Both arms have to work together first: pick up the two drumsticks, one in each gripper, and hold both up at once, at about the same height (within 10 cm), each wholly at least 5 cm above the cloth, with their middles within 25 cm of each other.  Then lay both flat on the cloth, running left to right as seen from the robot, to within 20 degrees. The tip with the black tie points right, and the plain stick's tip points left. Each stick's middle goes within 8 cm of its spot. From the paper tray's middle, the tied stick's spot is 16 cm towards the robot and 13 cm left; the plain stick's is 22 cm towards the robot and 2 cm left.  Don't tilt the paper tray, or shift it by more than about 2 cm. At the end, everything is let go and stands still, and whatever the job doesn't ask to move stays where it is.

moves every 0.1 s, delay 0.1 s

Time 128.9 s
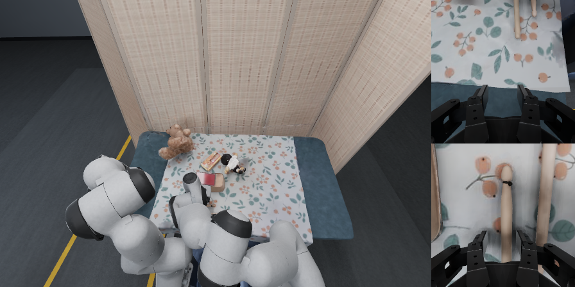C551 R467783361504600501498501400040e503648275 L394755371542591500498501400040e428622301

R499441495
R500438491
R502443487497499500500
R506465486496499499500
R509483486497500498500e514488493
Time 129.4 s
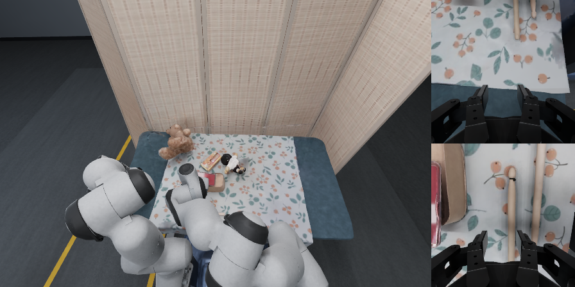C551 R464762363502600502498502400040e509641272 L394754370543591500498501400040e428622300

R511497488497500497500e506496494
R511502490498499497500
R510504491499499497500
R509503492499499497500
R507502494
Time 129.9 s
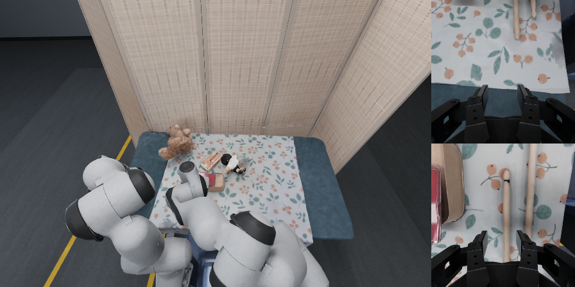C551 R465761361502600500498500400040e512638271 L394754370543591500498501400040e428622300

R505500497
R502499499
R501499501
hold
hold
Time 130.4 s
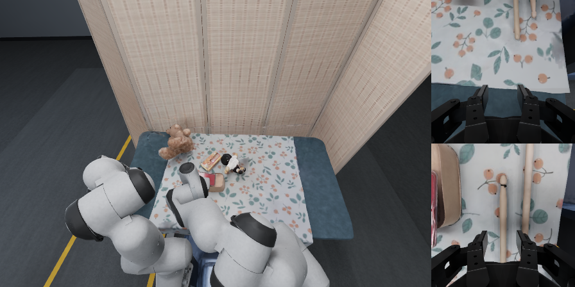C551 R466761360504600500499500400040e512638270 L394754370542591500498501400040e428622300

hold
hold
hold
hold
hold
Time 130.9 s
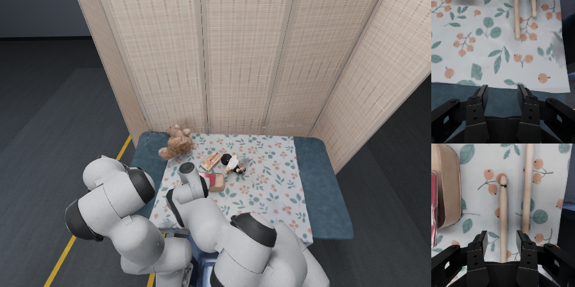C551 R466761360504600500499500400040e512638270 L394754370542591500498501400040e428622300

hold
hold
hold
hold
hold
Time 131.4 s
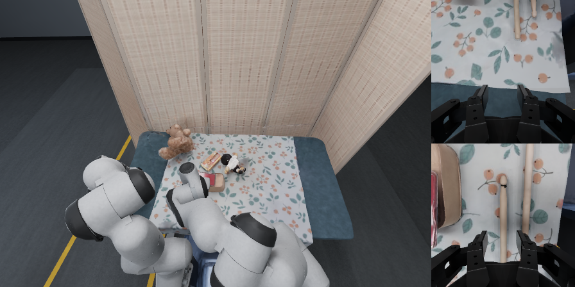C551 R466761360504600500499500400040e512638270 L394755370542591500498501400040e428622300

hold
hold
hold
hold
hold
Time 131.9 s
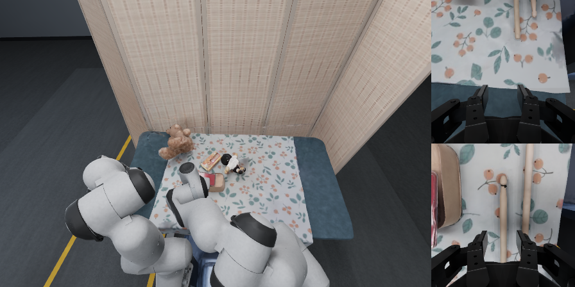C551 R466761360504600500499500400040e512638270 L394755370542591500498501400040e428622300

done
